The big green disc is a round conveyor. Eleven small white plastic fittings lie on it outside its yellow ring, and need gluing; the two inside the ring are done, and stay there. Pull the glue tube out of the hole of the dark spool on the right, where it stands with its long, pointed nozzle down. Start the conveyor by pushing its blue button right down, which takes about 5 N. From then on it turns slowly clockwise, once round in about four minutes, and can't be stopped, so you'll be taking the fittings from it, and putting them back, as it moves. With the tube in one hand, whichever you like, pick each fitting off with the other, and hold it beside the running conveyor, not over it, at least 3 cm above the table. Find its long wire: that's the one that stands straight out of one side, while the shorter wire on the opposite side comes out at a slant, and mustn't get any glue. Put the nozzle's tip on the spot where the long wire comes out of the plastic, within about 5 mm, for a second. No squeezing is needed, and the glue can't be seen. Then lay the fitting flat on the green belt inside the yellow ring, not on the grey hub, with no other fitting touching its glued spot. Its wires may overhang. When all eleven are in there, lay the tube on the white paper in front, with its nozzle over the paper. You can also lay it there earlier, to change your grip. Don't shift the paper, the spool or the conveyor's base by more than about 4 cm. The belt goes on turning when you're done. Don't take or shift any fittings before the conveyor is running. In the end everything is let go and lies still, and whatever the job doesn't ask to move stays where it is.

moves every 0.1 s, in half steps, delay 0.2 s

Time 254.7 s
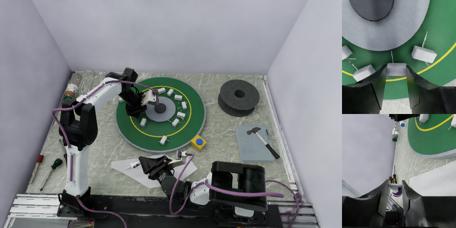C557 R473688322451509586535593510026 L461706384542591500504498400045

L499490498
L500480500
L500452500
L500424504
L502408504
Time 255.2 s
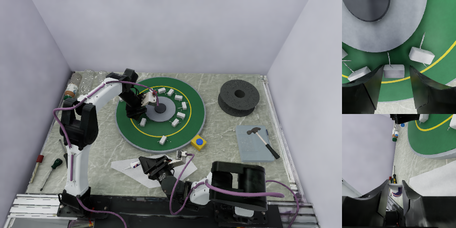C557 R473688322451509586535593510026 L461707383542591498503496400053

L503406496501504502500
L511428471499516503500
L520448450499526503500
L536468428499536503510
L549468416503542501510
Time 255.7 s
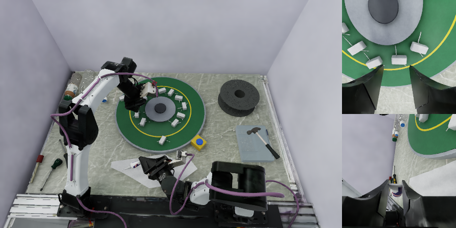C557 R473688322451509586535593510026 L462693385543590500501499400053

L560460410507546496507
L564450412512546493500
L560452419513546491500
L560462422515544490500
L560476422514544488500
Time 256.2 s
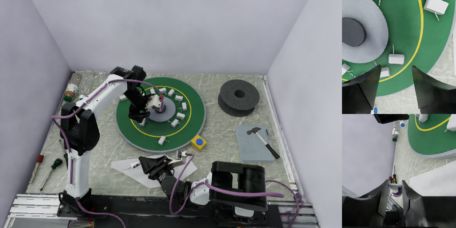C557 R473688322451509586535593510026 L470694371540591487477496403063

L558484427514542488500
L546478452514532488500
L544478464516528487500
L538480470514524488500
L535482465514524488500
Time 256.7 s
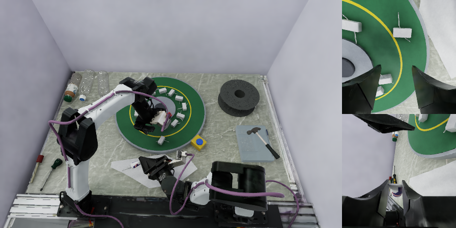C557 R473688322451509586535593510026 L479695357539590478453498412063

L534480467512522489500
L529480475512520489500
L524480482512518489500
L519482485512516489500
L519484485510516490500
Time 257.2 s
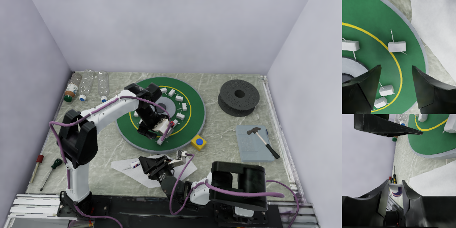C557 R473688322451509586535593510026 L483697352538589475444501417063

L518478488510512490500
L516478491510508492500
L512482493510506492500
L512482493508504493500
L511478494508504493500
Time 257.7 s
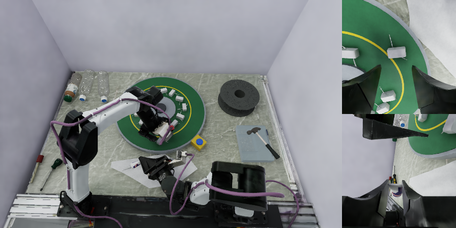C557 R473688322451509586535593510026 L484700350539588474439504421063

L511474496508504493500
L511472494508504493500
L510472492508504493500
L510472492508504493500
L510474492506502494500
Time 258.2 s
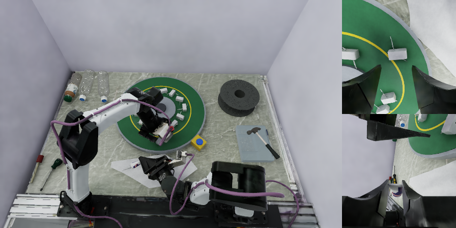C557 R473688322451509586535593510026 L485700350539588474438504422063

L508482498504502495500
L504494500
hold
L498504501
L498504501
